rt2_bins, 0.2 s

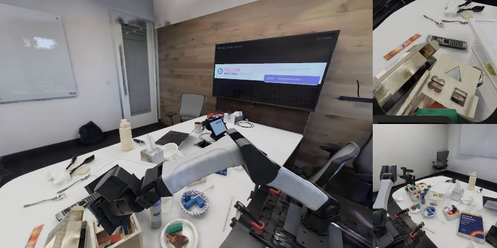R 482 416 197, 78 16 -61, 26 -96 7, 56. Camera 87 534 648, 62 -71 -34, -75 -66 3

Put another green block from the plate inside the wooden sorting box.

0 125 128 125 132 126 106 201
